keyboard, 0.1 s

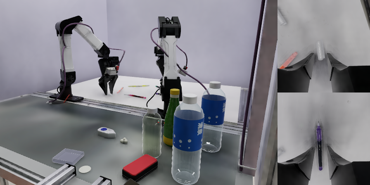R 172 303 1160, 41 91 -8, -22 1 -98, 30. L -176 307 1169, 31 83 -47, -81 -3 -59, 31. Camera 325, 0 26 97, 100 0 0

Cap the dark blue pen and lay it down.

R> x1 L> r1
